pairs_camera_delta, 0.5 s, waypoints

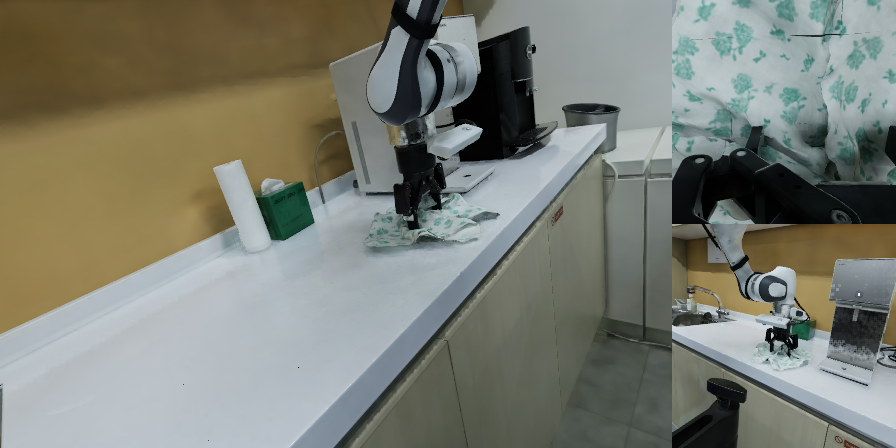R 185 -4 726, 24 91 35, -67 41 -62, 83. Camera 276, -25 -92 -31

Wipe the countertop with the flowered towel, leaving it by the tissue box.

position x=-20 y=+44 z=-35 rotation rx=-1.4 ry=+1.3 rz=-0.2
